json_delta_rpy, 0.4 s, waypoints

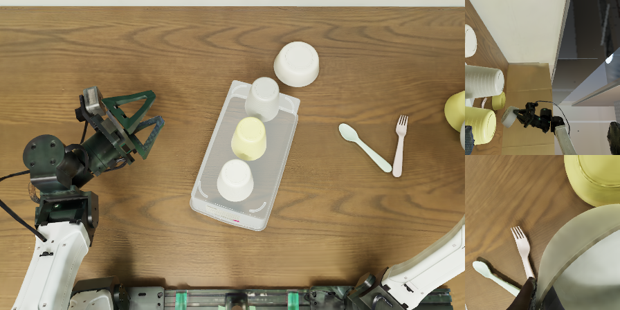R 373 -509 134, 36 31 -88, -46 -76 -46, 5. L 322 146 280, 67 -74 -1, 2 0 100, 92. Camera 35 16 889, 32 -1 -95, 0 -100 1

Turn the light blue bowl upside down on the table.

{"right": {"position": {"x": 46.1, "y": 50.1, "z": 21.8}, "rotation": {"roll": 12.4, "pitch": -10.7, "yaw": -6.5}, "grip": 0.00}, "left": {"position": {"x": 0.7, "y": -0.1, "z": -0.1}, "rotation": {"roll": 0.4, "pitch": 0.2, "yaw": -0.3}, "grip": 1.00}}
